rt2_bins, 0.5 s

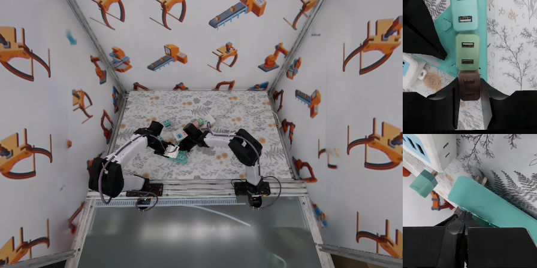R 236 127 52, 15 63 -76, -65 -52 -56, 0. L 205 184 66, -4 -49 -87, -91 38 -17, 28. Camera -160 -4 943, 48 -2 -87, -2 -100 1

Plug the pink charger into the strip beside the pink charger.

0 127 128 127 128 128 128 255 124 133 159 129 128 128 255
